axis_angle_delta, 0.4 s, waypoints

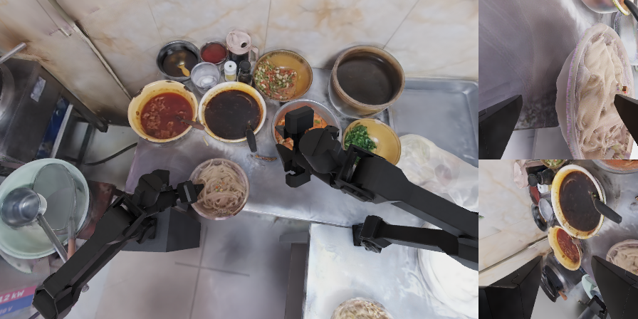R 213 -40 282, 62 51 -60, -63 -13 -77, 46. L 121 200 61, 44 -62 -65, 2 -71 70, 86. Camera -31 53 883, 29 0 -96, 3 -100 1

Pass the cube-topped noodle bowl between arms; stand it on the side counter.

right position: 0.0 0.0 0.0; gripper: 4.6
left position: 0.0 0.0 0.1; rotation: -0.60 -0.76 0.26 0.1; gripper: 4.6
